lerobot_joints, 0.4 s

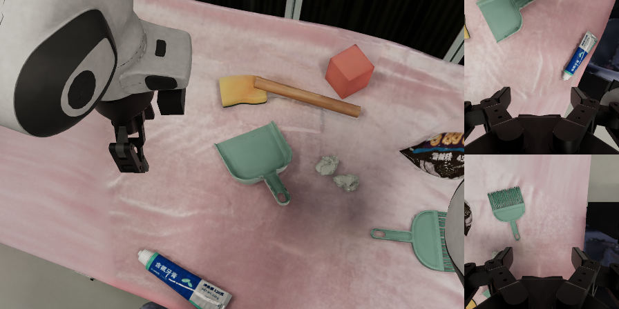R joints 0 -39 0 -154 1 117 43, 343 -246 293, 2 1 -100, -100 -3 -2, 76. L joints 0 -40 -5 -153 -6 114 24, 337 213 302, 2 -3 -100, -94 -35 -1, 76. Camera 87 -14 840, 44 17 -88, 36 -93 0
{"right_j1.pos": 0.2, "right_j2.pos": -38.5, "right_j3.pos": 0.0, "right_j4.pos": -153.9, "right_j5.pos": 0.8, "right_j6.pos": 116.6, "right_j7.pos": 43.2, "right_grip.pos": 90, "left_j1.pos": 0.3, "left_j2.pos": -40.4, "left_j3.pos": -4.7, "left_j4.pos": -153.5, "left_j5.pos": -5.5, "left_j6.pos": 114.5, "left_j7.pos": 23.7, "left_grip.pos": 89}

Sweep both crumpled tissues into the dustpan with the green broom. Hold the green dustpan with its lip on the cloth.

{"right_j1.pos": 3.1, "right_j2.pos": -10.5, "right_j3.pos": 0.9, "right_j4.pos": -150.6, "right_j5.pos": 0.8, "right_j6.pos": 139.5, "right_j7.pos": 38.0, "right_grip.pos": 89, "left_j1.pos": 7.2, "left_j2.pos": -25.3, "left_j3.pos": -22.8, "left_j4.pos": -153.3, "left_j5.pos": -15.0, "left_j6.pos": 133.1, "left_j7.pos": -25.7, "left_grip.pos": 89}
